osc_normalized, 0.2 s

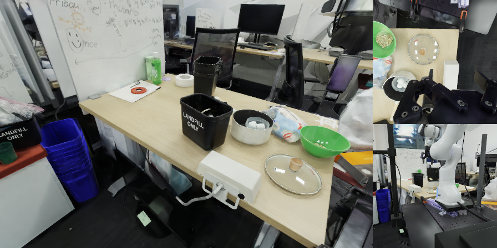R 341 39 288, -5 11 -99, -23 97 12, 88. Camera 257 499 459, 65 -53 -54, -62 -78 2

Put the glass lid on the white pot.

[0.019, -0.089, -0.169, -0.044, -0.016, -0.001, -0.99]
